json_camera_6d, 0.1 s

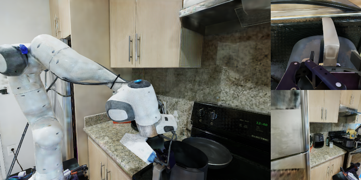R 98 291 524, 25 91 33, -60 -12 79, 77. Camera 569, 1 -99 -15
{"arm": {"position": [0.098, 0.291, 0.524], "rotation": [-0.756, 0.399, -0.519, -0.604, -0.119, 0.788], "gripper": 0.077}}

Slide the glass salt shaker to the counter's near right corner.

{"arm": {"position": [0.087, 0.242, 0.545], "rotation": [-0.755, 0.416, -0.507, -0.601, -0.132, 0.788], "gripper": 0.077}}
